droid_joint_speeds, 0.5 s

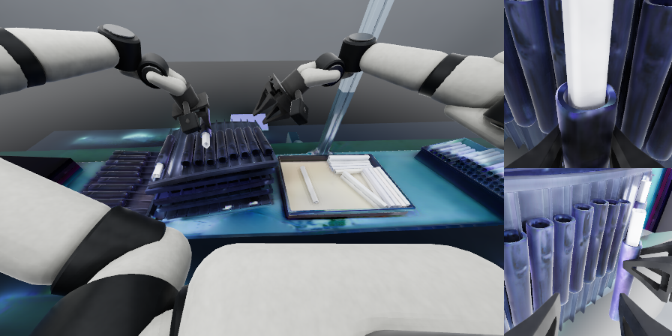R joints -72 37 -54 -86 -20 -64 -38, 477 35 372, -5 71 -70, -19 68 71, 39. L joints 32 136 60 -101 17 -56 -53, 512 212 312, 18 -22 -96, -21 94 -26, 29. Torso joints 685. Base. Camera 62 59 597, 69 0 -72, 0 -100 0

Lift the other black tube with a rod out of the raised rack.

[0.00, 0.00, 0.00, 0.00, 0.00, 0.00, 0.00, 0.56, 0.34, -0.08, 0.40, -0.18, 0.06, 0.48, 0.63, 0.81, 0.000, 0.000, 0.000, 0.000]
